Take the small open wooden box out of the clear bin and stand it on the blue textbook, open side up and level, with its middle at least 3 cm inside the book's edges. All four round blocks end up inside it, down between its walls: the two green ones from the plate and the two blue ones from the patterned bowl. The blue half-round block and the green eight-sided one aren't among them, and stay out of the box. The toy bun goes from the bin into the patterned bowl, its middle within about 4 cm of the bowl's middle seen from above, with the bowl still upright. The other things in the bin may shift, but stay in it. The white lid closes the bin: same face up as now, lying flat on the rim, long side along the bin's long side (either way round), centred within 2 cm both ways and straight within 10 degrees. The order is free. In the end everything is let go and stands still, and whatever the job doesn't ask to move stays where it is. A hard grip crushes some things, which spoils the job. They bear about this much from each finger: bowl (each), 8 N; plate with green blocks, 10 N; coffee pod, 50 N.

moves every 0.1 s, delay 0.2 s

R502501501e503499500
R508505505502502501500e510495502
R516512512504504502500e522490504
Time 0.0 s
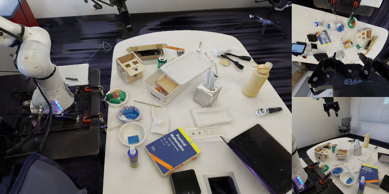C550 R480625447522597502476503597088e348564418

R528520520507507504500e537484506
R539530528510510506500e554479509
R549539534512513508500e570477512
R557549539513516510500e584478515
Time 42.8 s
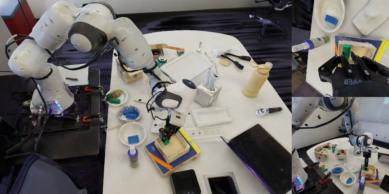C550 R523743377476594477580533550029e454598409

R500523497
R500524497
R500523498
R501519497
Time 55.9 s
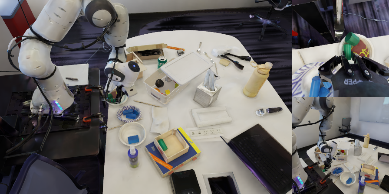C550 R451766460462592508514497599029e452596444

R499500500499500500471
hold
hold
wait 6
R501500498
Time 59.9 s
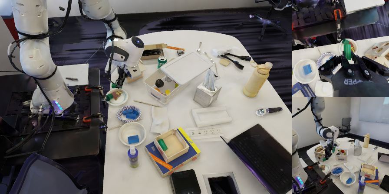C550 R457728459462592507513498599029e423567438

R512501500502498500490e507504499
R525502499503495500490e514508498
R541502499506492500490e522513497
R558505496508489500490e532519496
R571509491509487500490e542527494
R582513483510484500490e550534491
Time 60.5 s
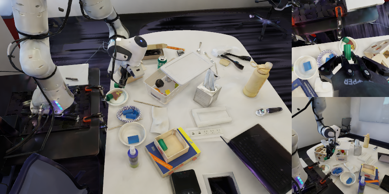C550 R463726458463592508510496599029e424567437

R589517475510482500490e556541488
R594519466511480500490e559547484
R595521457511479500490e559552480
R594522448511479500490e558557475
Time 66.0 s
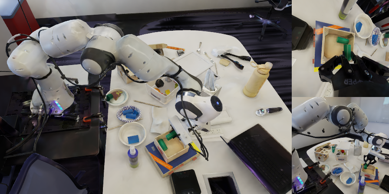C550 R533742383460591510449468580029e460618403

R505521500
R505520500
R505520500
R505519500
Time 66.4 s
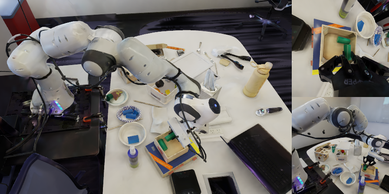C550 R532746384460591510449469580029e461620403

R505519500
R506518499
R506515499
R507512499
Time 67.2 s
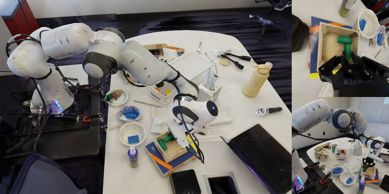C550 R531750384460591510450469580029e461622403

R506507499500501499509
R505505500
R503502500
hold
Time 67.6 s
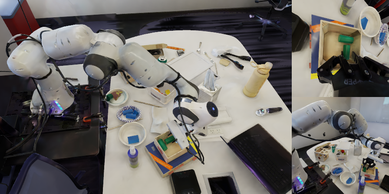C550 R532752384461591510450470581038e462624403

R500498501
R499498501
R498498501
R498498502
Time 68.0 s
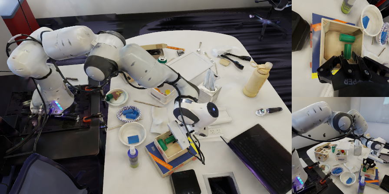C550 R533753383461592510450470581038e462625403

R498498502
R498498502
R498498501
R497498501
R497498501
R497498501
R497498501
R497498500
R498498500
R498498500
R499498500
R499498500
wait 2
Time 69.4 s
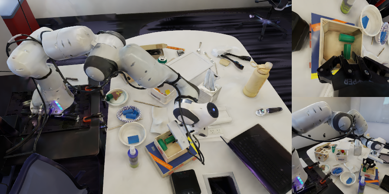C550 R533753384461591511450470581038e462625403

hold
R503492499
R506485498
R511473497
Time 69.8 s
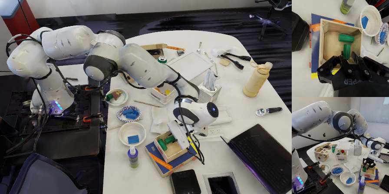C550 R533752384461591511450469581038e462624403

R514463496
R516450496
R516441496
R514443497500500500518
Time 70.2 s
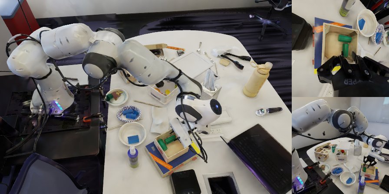C550 R534744383461591511451469581038e461621403

R512448498500500500518
R509468499500500500516
R507486499499500499507
R505500500
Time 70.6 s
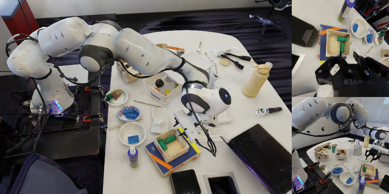C550 R538727382460591511451469581053e459614403

R503506500
R503507500
R504506500
R505505500
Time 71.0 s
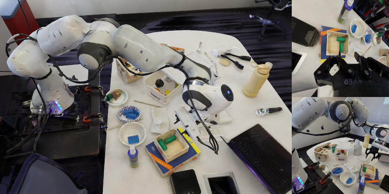C550 R538724382461591511450469581056e459612403

R505505499
R505505499
R505504499
R505503499
R504501499
R503500498
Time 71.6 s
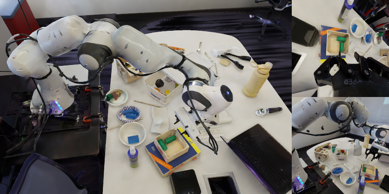C550 R538725382461591511450469581056e459613403

R501500498
R500500498
R499500498
R499500498
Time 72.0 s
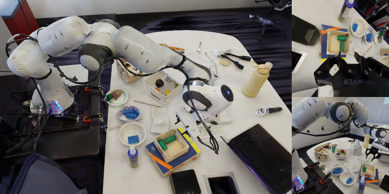C550 R539725382462592510450470581056e459613404

R499500501e500500500
R499503508501501500500e500497502
R498506519503502498500e499492504
R497511533505504497500e497485507
R493514547507507495500e495477510
R487515558508510494500e491468512
R479512565509512494500e488459514
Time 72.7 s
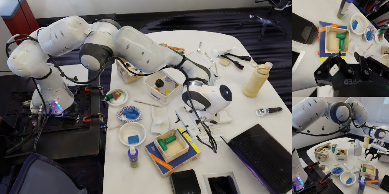C550 R541728387464592513451469582056e459613405

R470507569509515494500e483451516
R460504569508517495500e479445517
R450502566506520496500e476442518
R439500560504521497500e472440518
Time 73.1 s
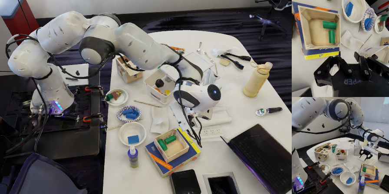C550 R540736405473593524459466585056e459608409

R430499552502523497500e469440519
R420498542499524498500e466440519
R412496532496524499500e464442518
R406494521493523501500e462445517
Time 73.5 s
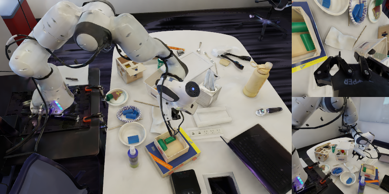C550 R529741422483593533476463590056e455598414

R404491512491522501500e461448516
R405488503490521502500e461452515
R408486497489519502500e462456513
R415484492489516502500e464461512
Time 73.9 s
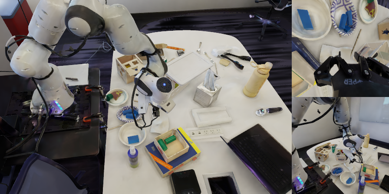C550 R507745427490595531499469595056e449587418

R425482491490513501500e467466510
R439482492492510501500e470471508
R455483496495507500500e475476506
R472484500497504499500e480481504
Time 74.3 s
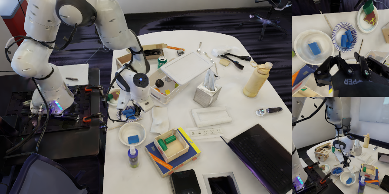C550 R485745424492597521515480597056e443580421

R483486503
R489487505
R491489505
R492489505
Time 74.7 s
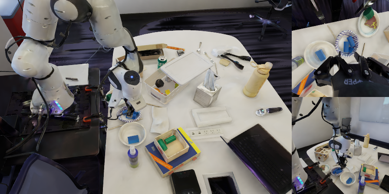C550 R478744422493598518520484596056e440577422

R492490505
R493490505
R495492503
R497495501
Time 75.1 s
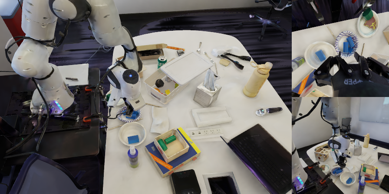C550 R477743423493598518521484596056e438576422

hold
hold
R501503500
R501503500
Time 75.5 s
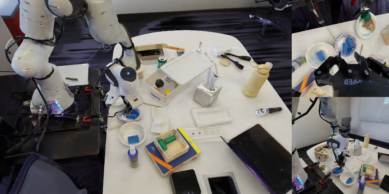C550 R476740424494598518520483596056e436574423

R501503500
R501503500
R501503500
R501503500
R501503500
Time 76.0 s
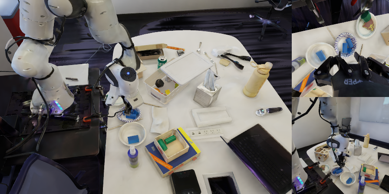C550 R476740424494598518520483597056e436574423

R501503500
R501503500
R502503500
R502502500
R502501500
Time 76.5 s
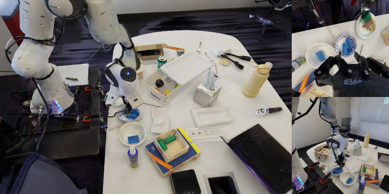C550 R475741424494598518520483597056e436574423

hold
hold
hold
hold
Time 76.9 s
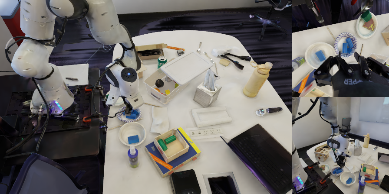C550 R476741424493598518520483597056e437575423

hold
R499503500498500499480
R498506502496501497480
R496514505493502494482
R492521507490502492492
R488528508487503490500
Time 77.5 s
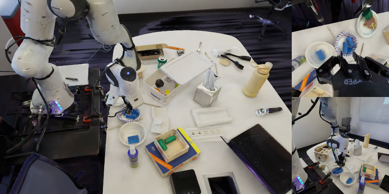C550 R477742424496599516520485597040e438576422

R487534507486504489500
R491539505491504492500
R496541505496504495500e536562462
R502539505499503497500e527549484
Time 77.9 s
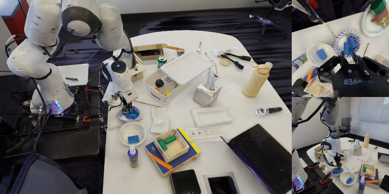C550 R474747426508600500521498598036e446585415

R508527505500503497500
R510520504500503497500
R511515503501502497500
R510513502501502497500e507507514
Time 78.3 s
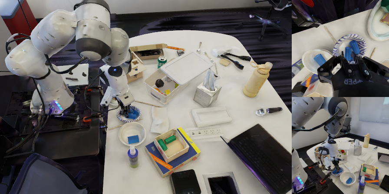C550 R472758427509600497522501597036e455600407

R508512500e506504517
R506511500
R503510504
R503511503
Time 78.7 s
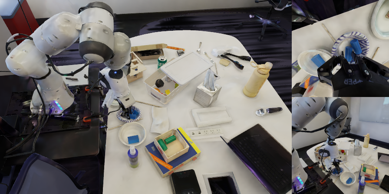C550 R474761426511599496523501597036e457604408

R504511502
R504509501e503502510
R504506502e502500510
R503504503
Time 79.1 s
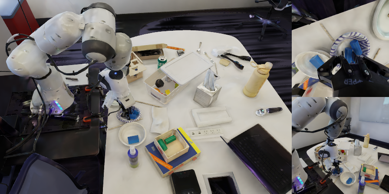C550 R474764426511599496523501597036e458605410

R502502505
R502501504
R502501503
R501501502502501501464
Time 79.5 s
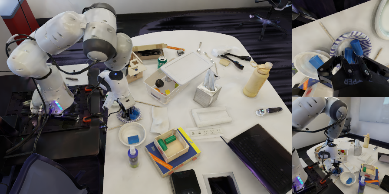C550 R474765426512599496523502597036e458606412

R501499502502501501464
R501498502501500501467
R501497501500500500471
R501497500500500500471
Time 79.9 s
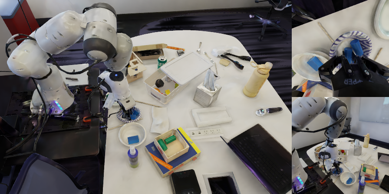C550 R474766427511599497524500597029e459606412

R501496500500500500471
R500496500
R500497499
R499498499
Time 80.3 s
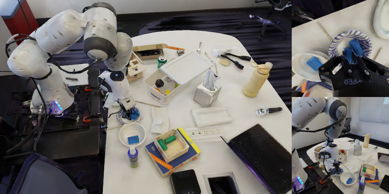C550 R475766427511599497524500597029e458606413

R498499499
R497499500
R497500500
R498500500
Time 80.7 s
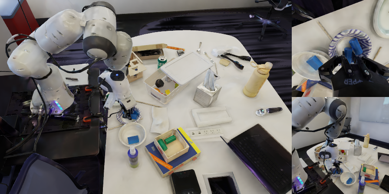C550 R475765427511599498524500597029e458605413

hold
hold
hold
R500492500
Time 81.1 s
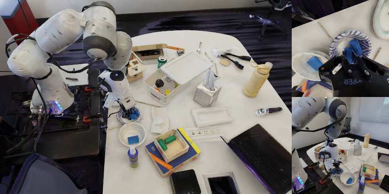C550 R475765427511599498524500597029e458604413

R499485500
R497472501
R496462502
R495448503
R495436504
R495428504e440420534
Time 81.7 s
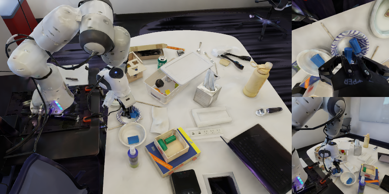C550 R474759426511599497524500597029e455598415

R495423503
R495429502
R495437501
R496457502
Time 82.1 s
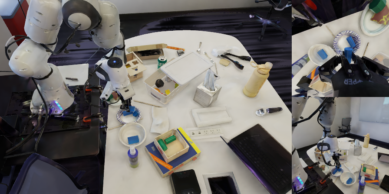C550 R474742427510599497525500597029e442580423

R497475501
R497489499
R498498495
R500502494
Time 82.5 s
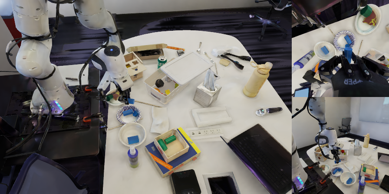C550 R473729429512599498525499597029e426567433

R501502495
R502502497
R502502498
R503502498
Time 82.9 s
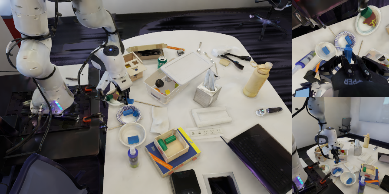C550 R472728428511599498525500597029e424566433

R503502499
R503502499
R503502499
R502502499
